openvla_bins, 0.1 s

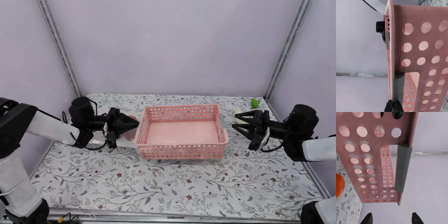R 243 34 645, -94 -21 26, 0 -78 -63, 42. L -115 43 656, 100 3 -6, 1 80 60, 3. Camera 668, -1 -76 -64

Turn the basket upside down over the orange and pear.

128 128 128 128 128 128 118 128 126 129 128 128 128 0
